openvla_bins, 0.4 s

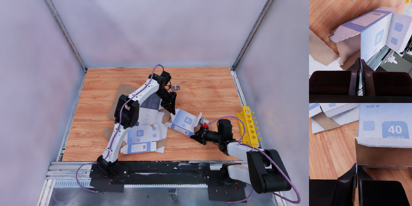R 217 191 955, -85 -10 52, 44 -68 58, 3. L 114 54 982, 64 65 41, 62 -13 -77, 2. Camera 953, -2 -53 -85

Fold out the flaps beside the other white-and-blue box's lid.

128 129 128 128 128 128 0 127 129 128 129 128 129 0
